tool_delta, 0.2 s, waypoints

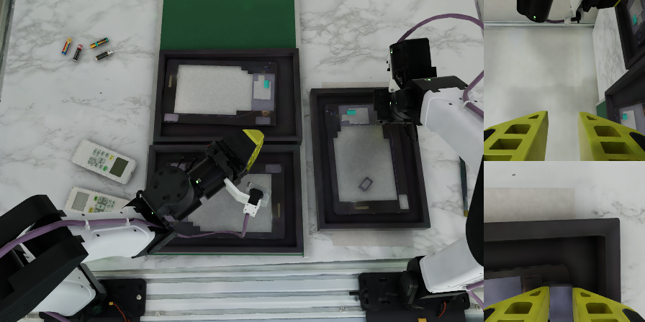R 298 820 372, 15 92 35, 99 -15 -4, 16. L 10 692 260, 76 3 64, -2 100 -1, 20. Camera 856, -2 95 30, 100 3 0

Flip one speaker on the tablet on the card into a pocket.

R499495494502499499498 L500500500500499501501
